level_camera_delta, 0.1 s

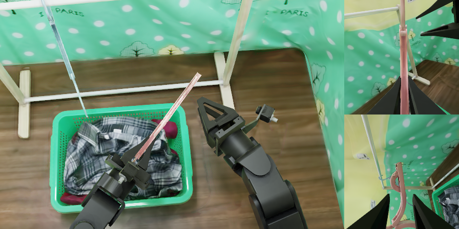R 64 797 357, -58 7 81, 9 100 -3, 35. L -47 858 305, 56 -6 82, 81 26 -53, 10. Camera 1156, 0 92 39, 100 0 0

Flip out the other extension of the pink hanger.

R503498487504502497501 L493495489520497524490
